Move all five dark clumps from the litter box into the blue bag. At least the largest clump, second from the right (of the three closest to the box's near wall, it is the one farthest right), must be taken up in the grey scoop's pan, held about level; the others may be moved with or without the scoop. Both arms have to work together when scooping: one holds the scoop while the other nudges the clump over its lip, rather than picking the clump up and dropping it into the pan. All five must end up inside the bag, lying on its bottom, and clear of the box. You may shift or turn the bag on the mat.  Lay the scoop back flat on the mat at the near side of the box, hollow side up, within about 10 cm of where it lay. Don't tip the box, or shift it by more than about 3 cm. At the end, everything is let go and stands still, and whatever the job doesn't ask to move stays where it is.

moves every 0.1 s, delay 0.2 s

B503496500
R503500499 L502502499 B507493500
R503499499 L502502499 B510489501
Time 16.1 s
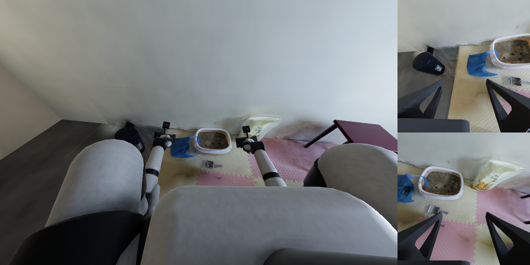C546 R585653383512566574598480502089e574599266 L442648386485563576597523500089e454598268

R502500499 B513487501
B513486500
B513485500
B513485501
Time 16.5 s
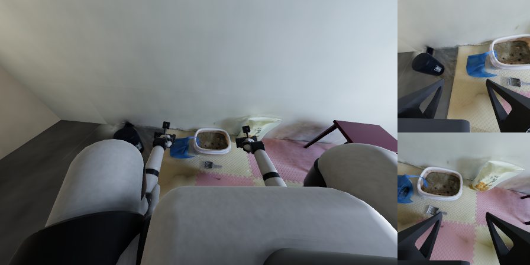C546 R586656385512566574598480502089e576602268 L444651389486563577597523500089e455601270

B514485501
B514486500
B514486500
B513486501
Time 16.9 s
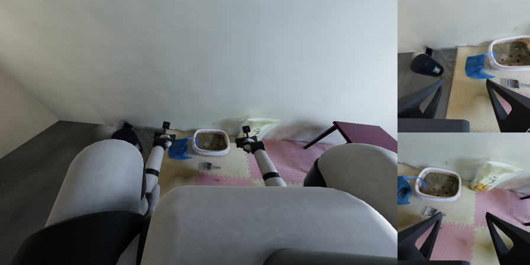C546 R585657383512566574598480502089e575602266 L443652386485563576597523500089e455602267

B513486501
B513486501
B513486501
B514485500
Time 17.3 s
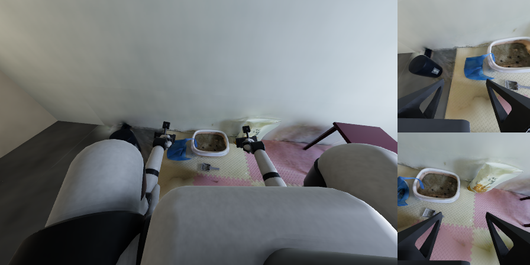C545 R585656386512566574598480502089e575602269 L442652389485563576597523500089e455602270

B514485500
B514485501
B514486501
B513486501
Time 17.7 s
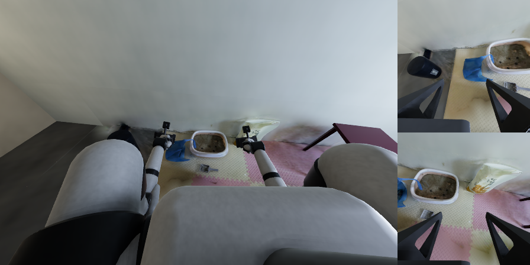C546 R587658382512566574598480502089e577604265 L444653385485563576597523501089e456603266

B513486501
B513486501
B513486500
B513486500
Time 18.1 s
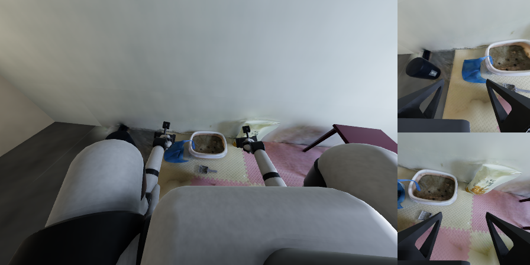C546 R585660385512566574598480501089e574606269 L442656390486563577597523500089e453606271

B513485501
B514485501
B514485501
B514486500
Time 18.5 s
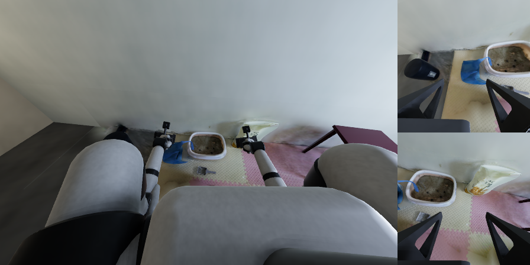C546 R585656384512566574598480502089e575601267 L443651388485563577597523500089e454601269

B514486501
B513486501
B513486500
B513485501
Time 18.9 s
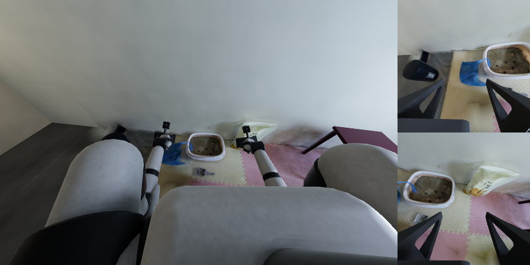C547 R583654380512566574598480502089e573600263 L440649383485563576597523501089e452599264

B513486501
B513485501
B514486501
B514486500
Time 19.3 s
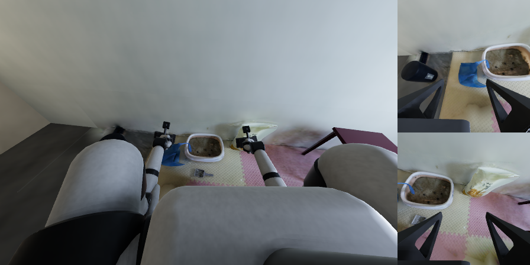C547 R588660382512566574598480502089e577606265 L445655386485563576597523500089e456605267

B514486500
B513486501
B513485501
B513485501
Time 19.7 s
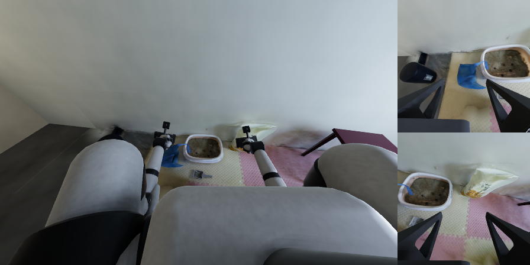C546 R581658381512566574598480501089e570604264 L438653385486563577597523500089e449603266

B513485501
B514486501
B514486500
B514486500
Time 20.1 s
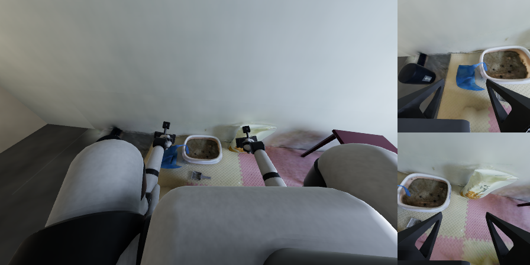C546 R584658382512566574598480502089e574604266 L442653386485563576597523500089e453603268

B513486501
B513485501
B510489500
B507493500
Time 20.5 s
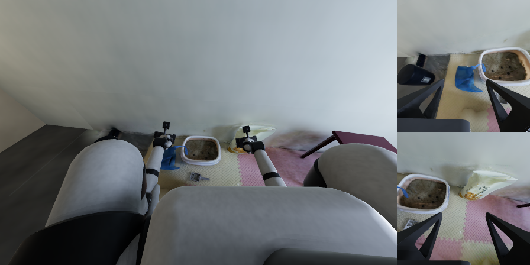C547 R586659382512566574598480502089e576605265 L443654385485563576597523500089e455604267

B504496500
hold
hold
hold
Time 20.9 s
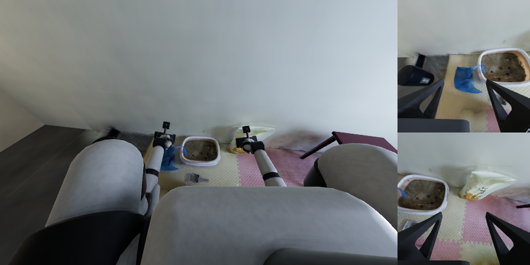C546 R587662383512566574598480502089e576608267 L444657388486563577597523500089e456607269

hold
R493512497500495501471 L501507496500505499460
R484524493501490502471 L501515491500509499460
R481534487500487501483 L501522486499511499460
R482538484498487501500 L502526483497512498460
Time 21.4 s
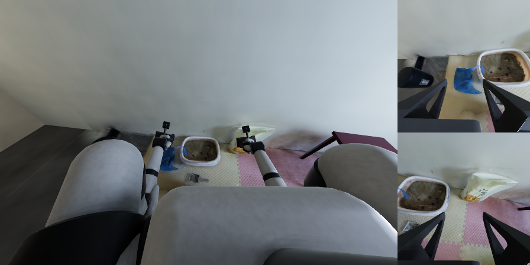C546 R585663384508564576598481505068e577608266 L445657388489562578597523496065e454607268

R488527489499491501500 L502519488498509498471
R488523492500491501500 L500516490499509498486
R483526493500489501500 L503518489499511498500
R485528491499489501500 L501521486498510499500
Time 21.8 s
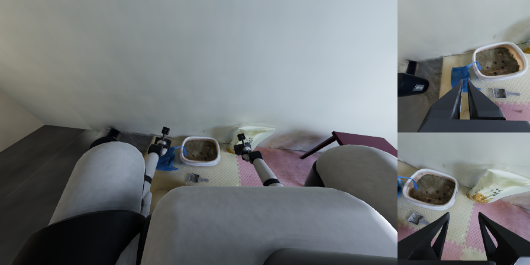C546 R578675379495565576597484520059e578608264 L445665383501563578596521482010e449607264

R485526493500489501500 L502523485498511499500
R482525495501488502500 L503521486498512498500
R479527494500489502500 L500521486498511499500
R480528494500489502500 L500521487498511499500
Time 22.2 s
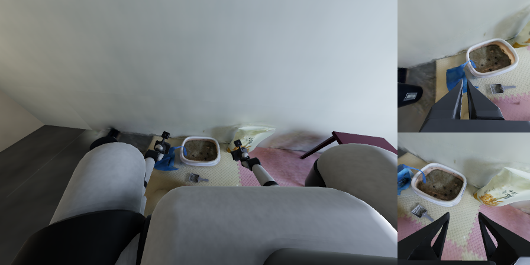C546 R573687375482565574593485535059e577607267 L446672379514563576593518468009e446606263

R483525497501489501500 L502521487498513499500
R487512501501493501500 L501511493499508500500
R475511503500491504500 L499508495500507500500
R478507504501493503500 L502505498500506500500
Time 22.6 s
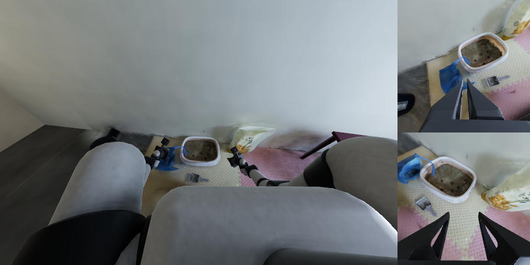C546 R569699371473565571587486547059e571604277 L447680374526565572588515455009e444605263

R483520498500493502500 L500515493499508500500
R483528491499491501500 L503520489499511498500
R486526493500493502500 L501516492499508499500
R486529493500492502500 L500519491498507499500
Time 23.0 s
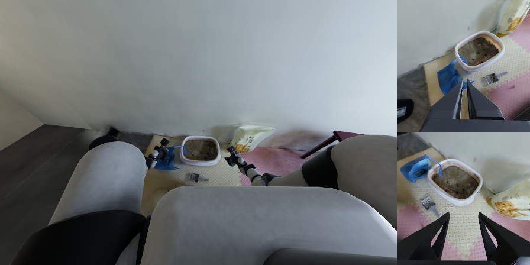C546 R562696373463564567581487557059e567600283 L447676373533565569583515446009e442600263

R490520496500494501500 L502515493499505499500
R487525497500493502500 L501520490499508499500
R483528493499491501500 L504522488499511498500
R487524496500492502500 L501518491498507499500
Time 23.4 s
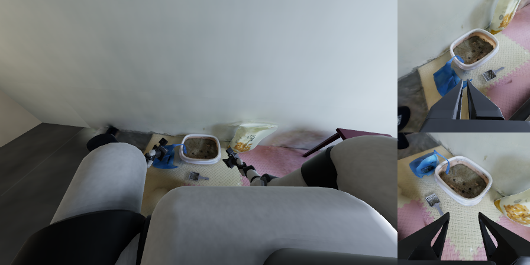C547 R557696368455564563575489565059e566600280 L446673366539565565578514439009e439598257

R487527495500493502500 L501519492498507500500
R492521497500495501500 L502514494499506499500
R496513498500497501500 L500511496499503500500
R492517495499494500500 L502513493499506499500
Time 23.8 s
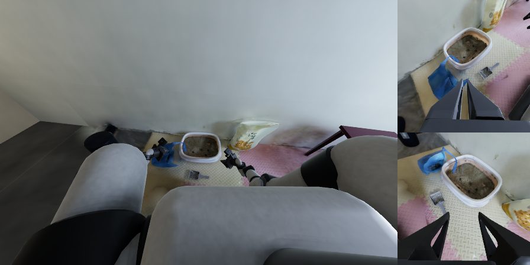C546 R551700368449563559570491571059e563603282 L446673366547566559571512430009e433599259

R493515496500494501500 L502509494499506499500
R490523495500493500500 L500516492499508499500
R494519497500495501500 L501513494499506499500
R490524495500493501500 L500518492499507500500
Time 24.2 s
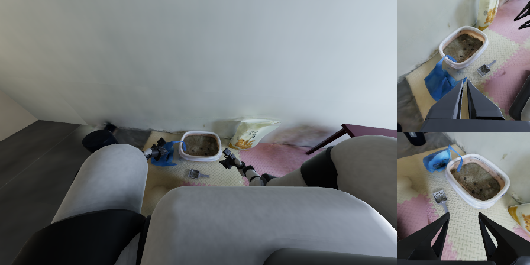C547 R545696362444562555565492575059e561601278 L444668360551566555566511426009e429594253

R487527493499492500500 L502521489498510500500
R490524496500493501500 L501517492499507499500
R489525495499493501500 L500518492499507499500
R493520498500495501500 L502513495499506499500
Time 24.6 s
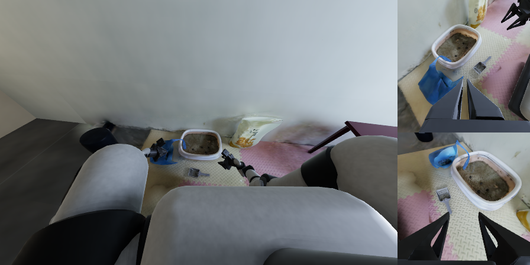C546 R545693362439562549559493581059e565597280 L448662359557566548558509419009e429589256

R492521497500494501500 L499515494498506500500
R489526495499492500500 L500518491498509500500
R492522498500494501500 L500515493499507500500
R490524497500494500500 L500517493499508499500
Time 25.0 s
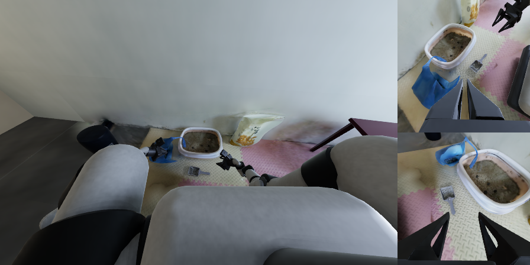C546 R541697360435562544552495585059e564602280 L449663357562567541549507413009e426591256

R493517500500495501500 L500513495499505500500
R491520498500493501500e495523504 L499515494499505500500
R489524497500493500500e493526504 L501518491499509500500
R491522499500494501500 L500516493499508500500
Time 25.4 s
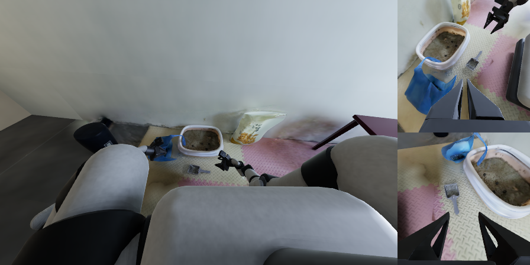C546 R537696358431562538546497589059e563600281 L448659354565567535543506410009e423587255

R489525497500494501500e493526504 L499519493498508500500
R493519499500495501500 L501513495499506500500
R491521499500494501500e494524504 L501514495499506500500
R488525496499493500500e492526503 L502518491499509499500
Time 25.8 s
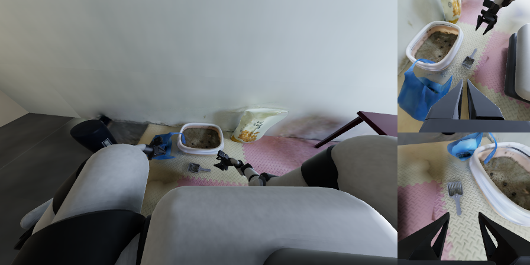C546 R536693357428561532539497592059e565599281 L450654351569567526532504405009e422583256

R490521498500494501500 L500516492499507499500
R492522499500495502500 L499515495499506500500
R492522499500495501500 L500516493498507501500
R492521500500495500500 L500514494499507500500
